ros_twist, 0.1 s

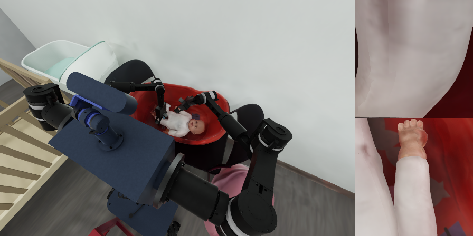R 545 61 164, 31 50 -81, 95 -26 20, 84. L 422 167 20, -10 3 -99, -100 -1 10, 76. Camera -56 -238 1024, 48 26 -84, 47 -88 0

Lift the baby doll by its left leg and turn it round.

right_twist: {linear: {x: 0.000, y: 0.000, z: 0.000}, angular: {x: 0.00, y: 0.00, z: 0.00}}
right_gripper: {position: 0.084}
left_twist: {linear: {x: -0.003, y: -0.002, z: -0.011}, angular: {x: 0.00, y: 0.00, z: 0.00}}
left_gripper: {position: 0.076}
